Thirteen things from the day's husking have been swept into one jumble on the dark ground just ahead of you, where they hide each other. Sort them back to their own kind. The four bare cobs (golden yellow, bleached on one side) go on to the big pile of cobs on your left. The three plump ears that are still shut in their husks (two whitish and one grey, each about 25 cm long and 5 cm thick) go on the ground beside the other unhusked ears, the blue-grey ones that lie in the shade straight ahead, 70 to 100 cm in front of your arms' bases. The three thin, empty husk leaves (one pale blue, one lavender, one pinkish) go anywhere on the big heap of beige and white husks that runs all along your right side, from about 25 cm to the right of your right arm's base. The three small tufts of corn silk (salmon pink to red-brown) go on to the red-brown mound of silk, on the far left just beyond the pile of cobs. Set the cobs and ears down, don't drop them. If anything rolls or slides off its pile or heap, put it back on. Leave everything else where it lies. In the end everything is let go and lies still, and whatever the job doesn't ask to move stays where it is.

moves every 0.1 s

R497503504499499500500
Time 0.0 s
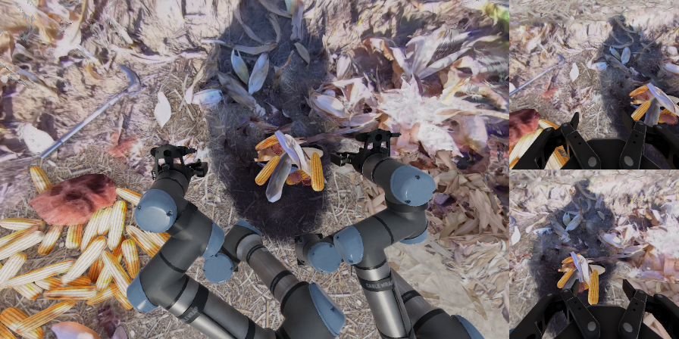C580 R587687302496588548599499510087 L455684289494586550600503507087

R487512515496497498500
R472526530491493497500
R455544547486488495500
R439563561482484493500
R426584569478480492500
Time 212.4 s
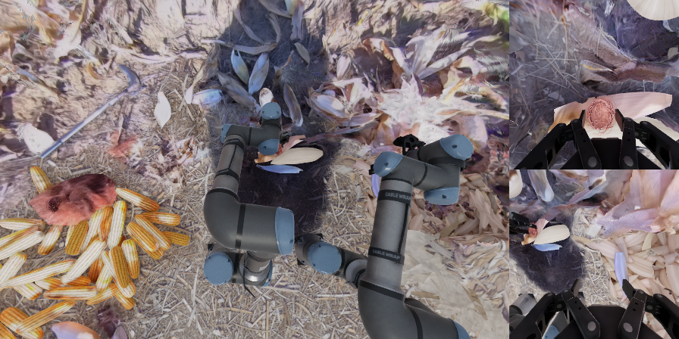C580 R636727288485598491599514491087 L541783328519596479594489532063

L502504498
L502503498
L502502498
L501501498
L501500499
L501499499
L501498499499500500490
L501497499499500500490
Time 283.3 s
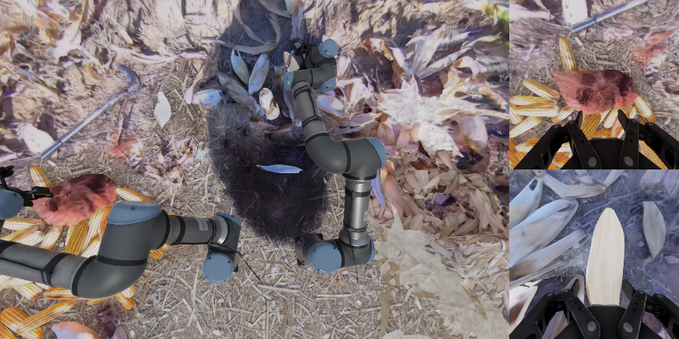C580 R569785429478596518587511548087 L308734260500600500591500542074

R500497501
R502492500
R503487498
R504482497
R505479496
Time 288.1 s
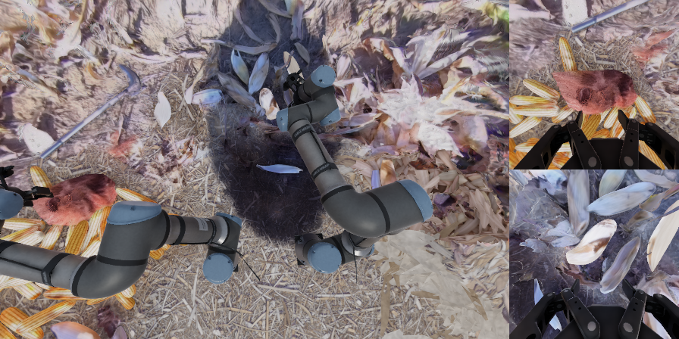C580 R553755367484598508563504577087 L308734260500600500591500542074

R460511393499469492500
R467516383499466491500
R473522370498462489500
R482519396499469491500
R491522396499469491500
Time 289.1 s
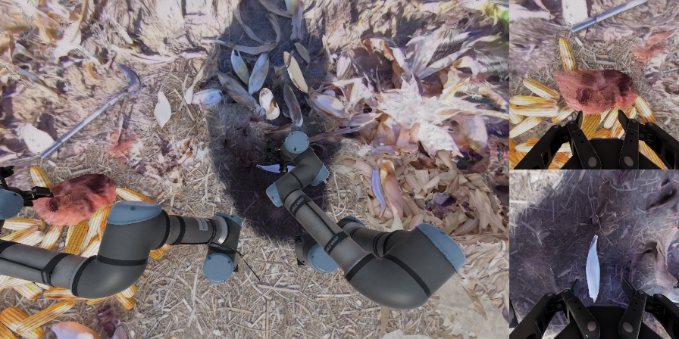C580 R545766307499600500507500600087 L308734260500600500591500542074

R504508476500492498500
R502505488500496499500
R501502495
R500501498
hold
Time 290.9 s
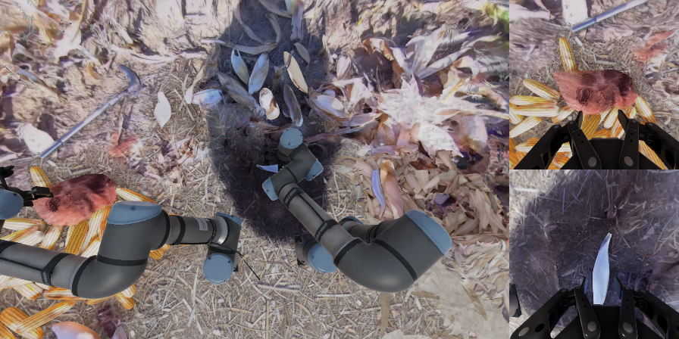C580 R544776304501599485498515599059 L308734260500600500591500542074

R498523500494499500500
R499524498497500500500
R499524497
R500525495
R500524495
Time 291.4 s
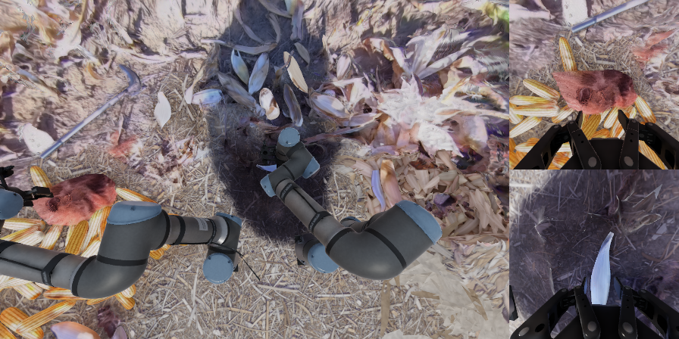C580 R543783303501598482498518598059 L308734260500600500591500542074

R500520495
R500516496
R500512497
R500510498
R500508498
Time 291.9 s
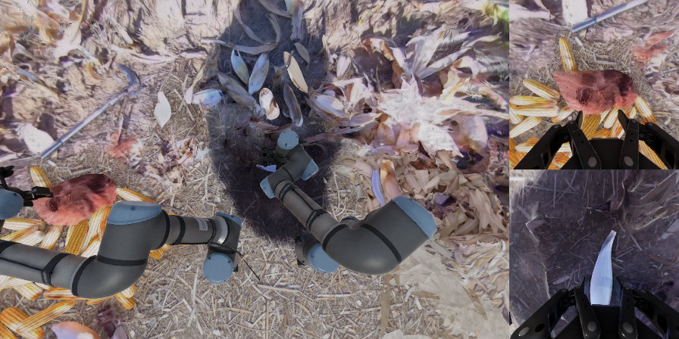C580 R543788302501598482498518598059 L308734260500600500591500542074

R500507498
R500507498
R500507498
R500506498
R500500500
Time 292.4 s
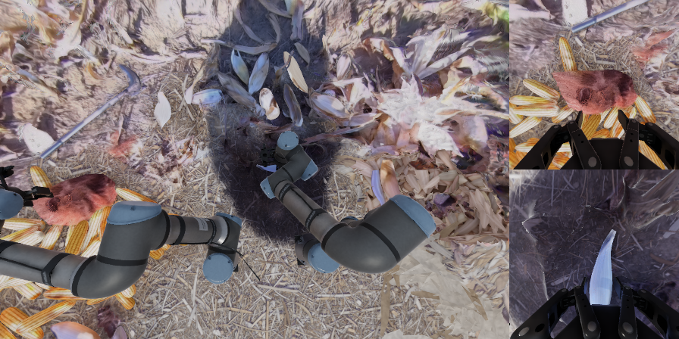C580 R543789303501598482498518598059 L308734260500600500591500542074

hold
hold
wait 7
R500494501
R500488502
R500482503
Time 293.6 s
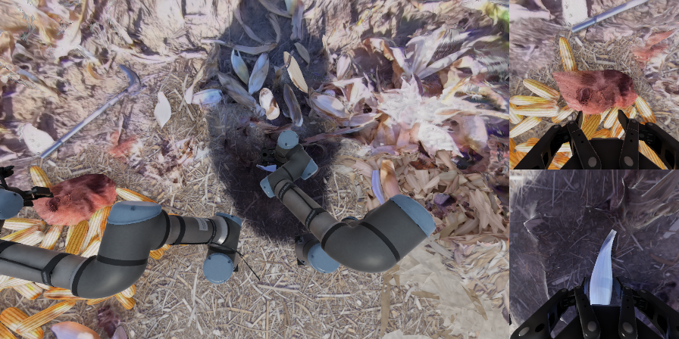C580 R543788303501598481498519598059 L308734260500600500591500542074

R500478504
R500476505
R500475505
R500476505
R500482503
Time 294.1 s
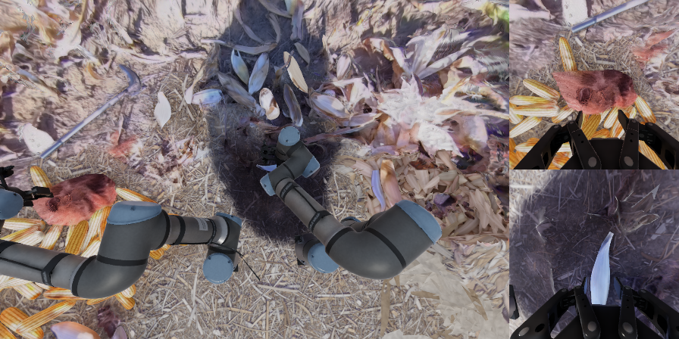C580 R543781304501598481498519598059 L308734260500600500591500542074

R500487502
R500492501
R500495501
R500497501
R500498501
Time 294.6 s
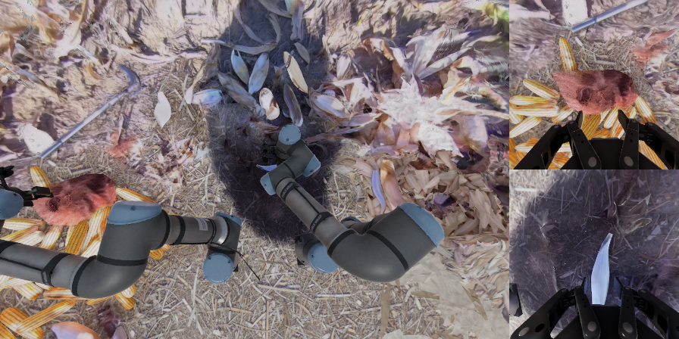C580 R543779304501598481498519598059 L308734260500600500591500542074

hold
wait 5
R506501499501502501500
R512500499501503502500
R518500499502505502500
R522500498501506503500
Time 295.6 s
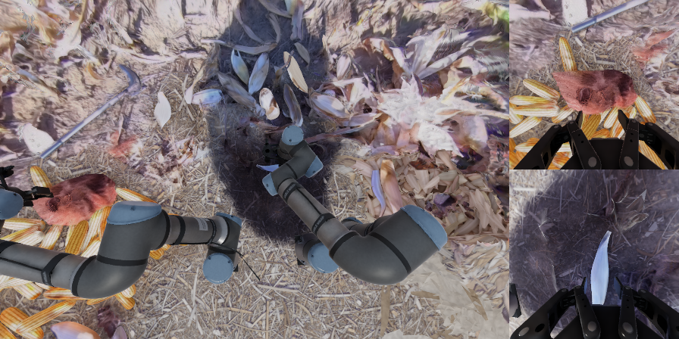C580 R545779304499598482500518598059 L308734260500600500591500542074

R523500498501507503500
R524500498501507504500
R525500498501507504500
R521500498501506503500
R515506497501504502500
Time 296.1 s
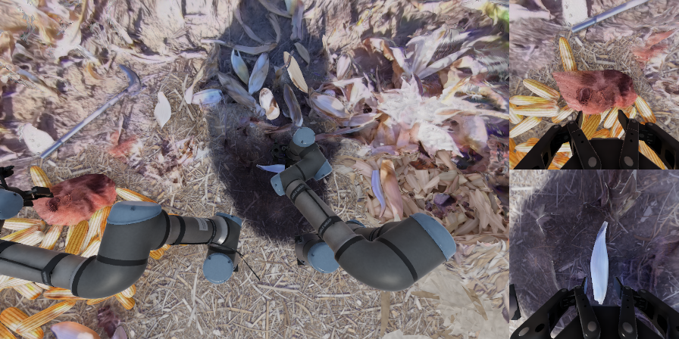C580 R552778304495599484506516598059 L308734260500600500591500542074

R509513496
R504518496
R501522496
R500525495
R499522495
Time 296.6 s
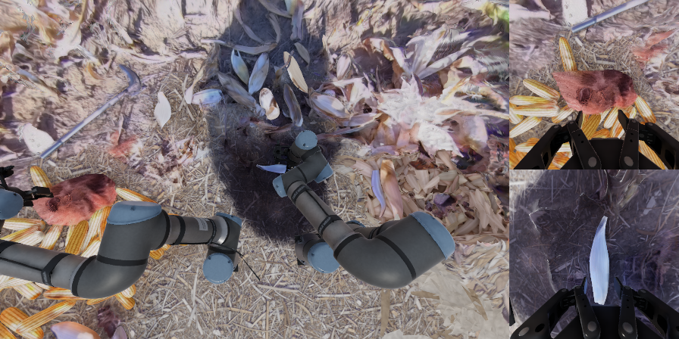C580 R554783304494599485508516598059 L308734260500600500591500542074

R499518496
R499514496
R499511497
R500510497
R500509497
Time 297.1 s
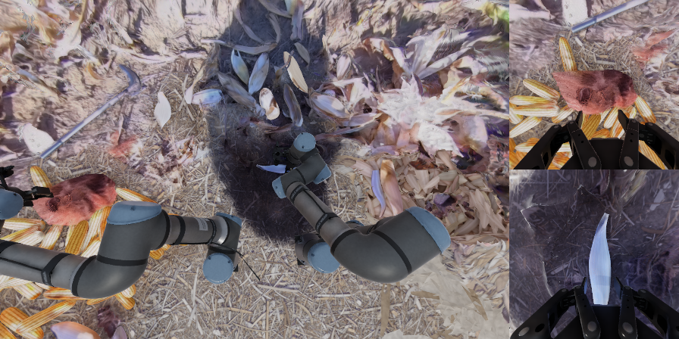C580 R553787303494599485508516598059 L308734260500600500591500542074

R500508497
R499508498
R499508498
R499506498
R500504498
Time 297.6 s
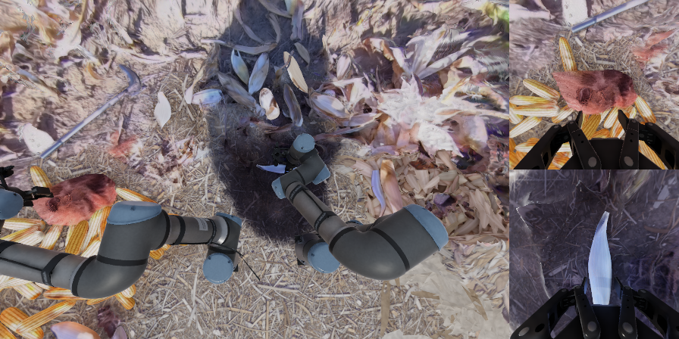C580 R553789303494599485508516598059 L308734260500600500591500542074

R500502498
R500500498
hold
R500499499
R500499499499500500489
R500498499499500501489
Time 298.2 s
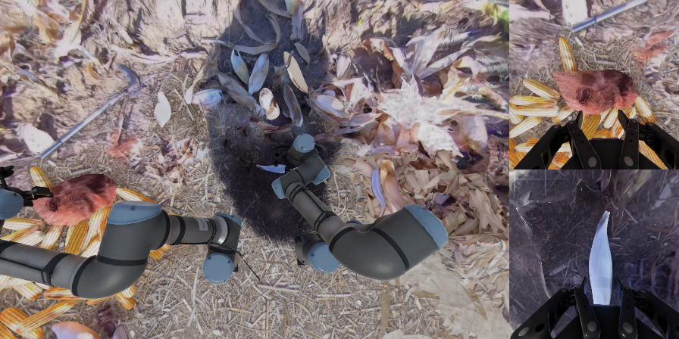C580 R553789302494599485508516598059 L308734260500600500591500542074

R500498500499500501481
R500498500500500501481
R500498500500500500460
R500499500500500500460
R500499500500500500460
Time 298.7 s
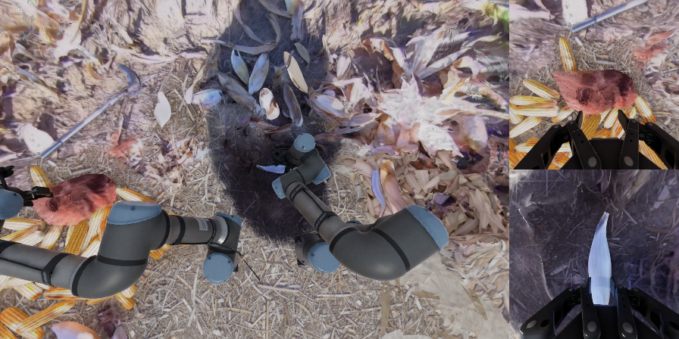C580 R553788302493599484508516598042 L308734260500600500591500542074

R500500500500500500460
R500500500500500500460
R500500500500500500460
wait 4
R500494500
R500488500
R500483500
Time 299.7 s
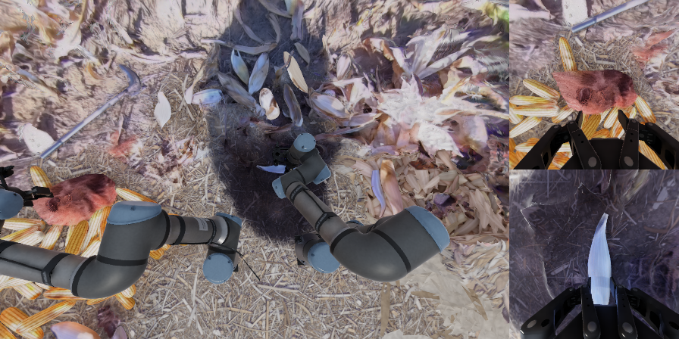C580 R553787302493599484508516598041 L308734260500600500591500542074

R500479500
R500477500
R500476500
R500475500
R500478500
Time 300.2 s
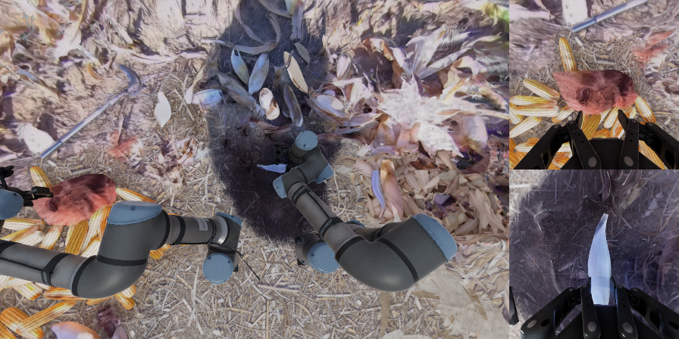C580 R553780302493599484508516598041 L308734260500600500591500542074

R500479498
R501479496
R501478494
R501477492
R500477491
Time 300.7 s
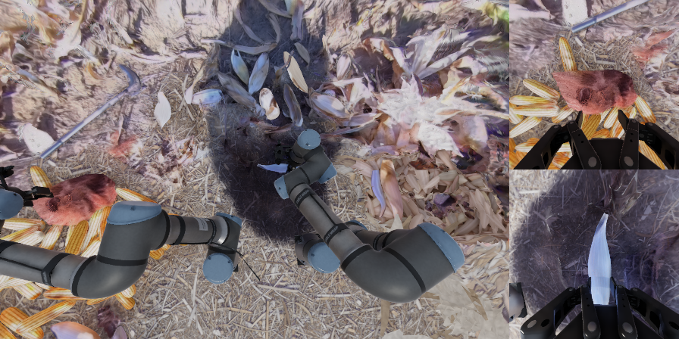C580 R554774301493599484508516598041 L308734260500600500591500542074

R500479492
R500479492
R500479492
R500478492
R500477491
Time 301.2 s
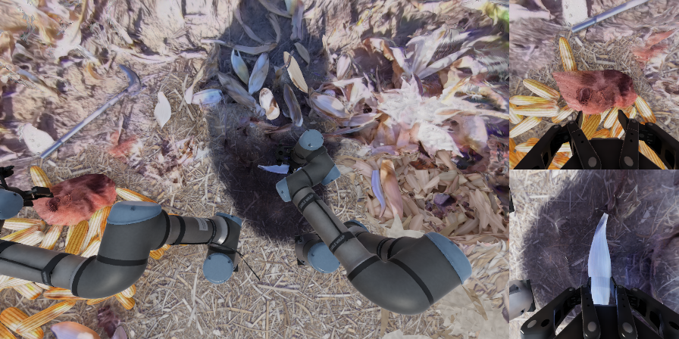C580 R554767299493599484508516598041 L308734260500600500591500542074

R500477491
R500479492
R500479492
R500479492
R500478492
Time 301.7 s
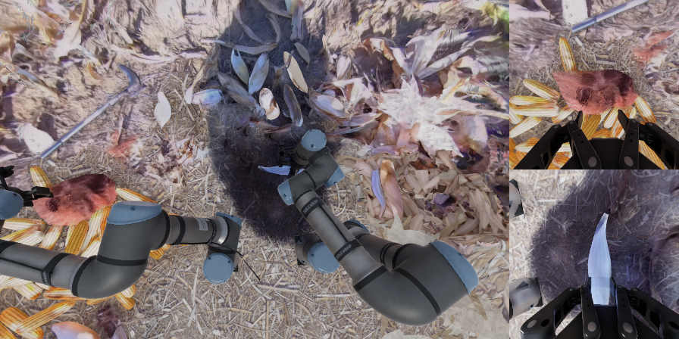C580 R554761296493599484508516598041 L308734260500600500591500542074

R501477491
R501477491
R501479492
R500485494
R500490496
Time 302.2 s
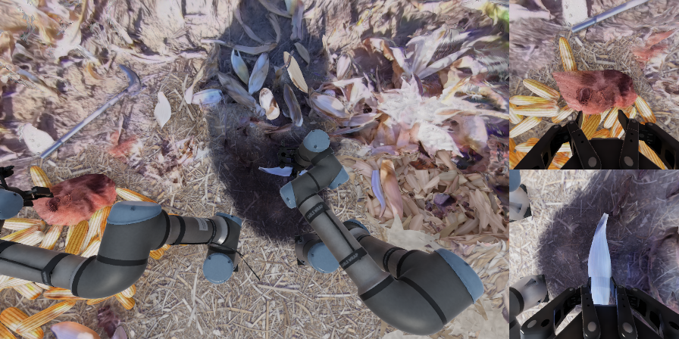C580 R554755294493599484508516598041 L308734260500600500591500542074

R499495498
R499497499
hold
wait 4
R504499502
R513495506501503500490
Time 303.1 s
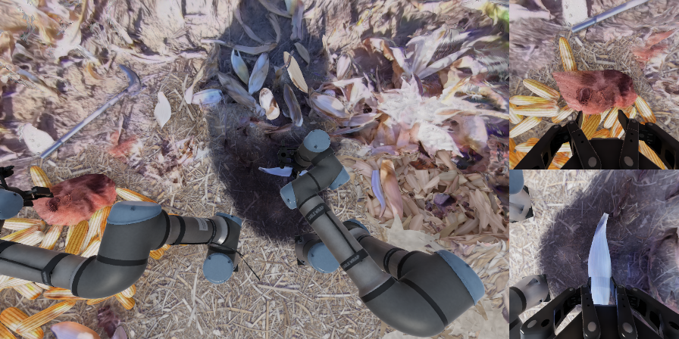C580 R554753294493599484508516598041 L308734260500600500591500542074

R528489514502506501490
R547482521503509501490
R568473527504513502490
R589466529505517502490
R609458527506520502490
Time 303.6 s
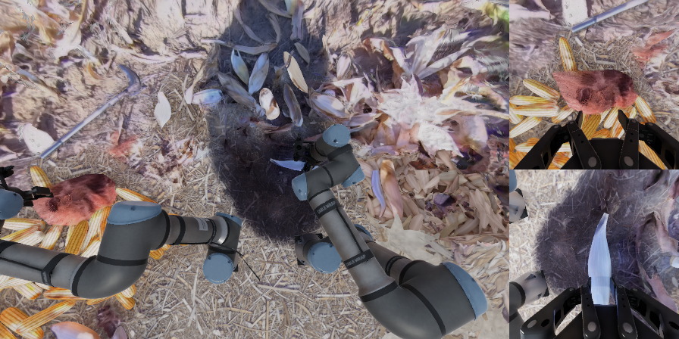C580 R569747300490599488518513597041 L308734260500600500591500542074

R627452520507523501490
R603462513506518500490
R613459503507519500490
R621455491507521499490
R598464489506517499490
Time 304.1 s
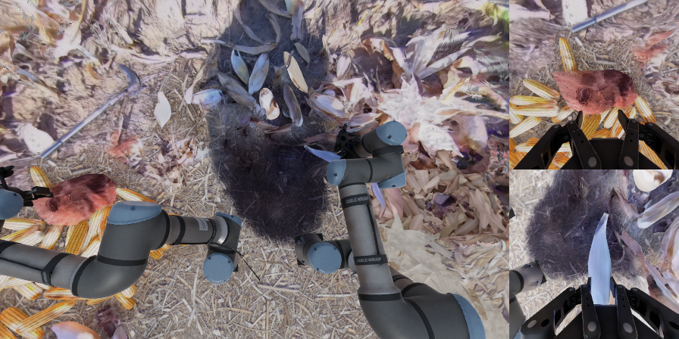C580 R603735304488599497538507592041 L308734260500600500591500542074

R610459477506519498490
R617456464506520497490
R593464468505516498490
R600460456505518497490
R600459446505518497490
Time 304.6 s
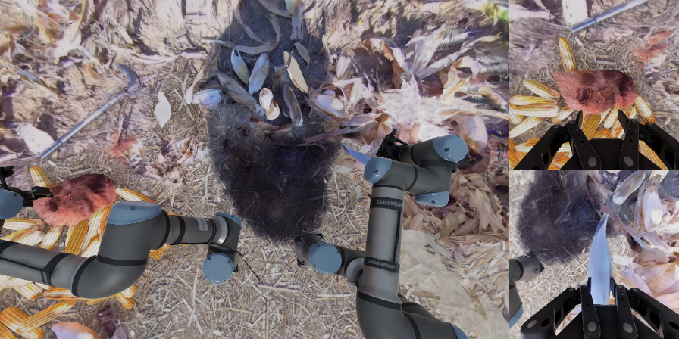C580 R634723296490599505555501584041 L308734260500600500591500542074

R602456435505520496490
R579466446504515496490
R572467442503515496490
R562470444503513496490
R553473447502512497490
